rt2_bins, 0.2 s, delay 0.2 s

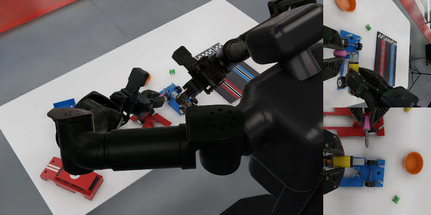R 412 -20 83, 43 6 -90, 17 -99 2, 24. L 444 60 121, 19 -81 -55, -98 -21 -4, 13. Camera -280 566 1170, 51 -36 -78, -59 -81 -1

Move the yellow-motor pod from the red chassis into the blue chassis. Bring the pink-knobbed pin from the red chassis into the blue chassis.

0 129 120 114 128 127 121 224 129 122 110 128 128 123 255
